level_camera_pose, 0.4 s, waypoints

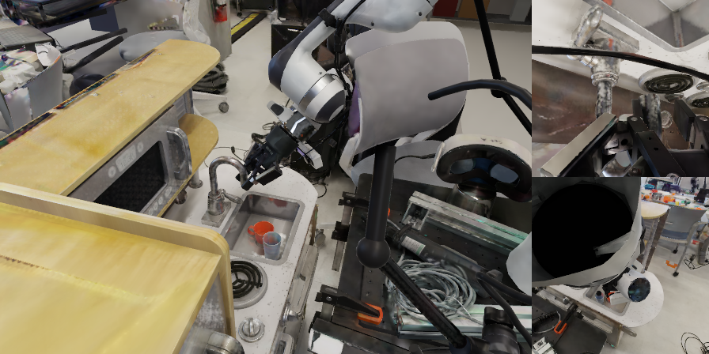R -54 566 751, -67 67 -30, 40 -1 -92, 36. Camera 698, 0 59 81, 100 0 0
R487642438433567470540499408036

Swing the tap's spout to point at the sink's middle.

R487640438432567471540500408036
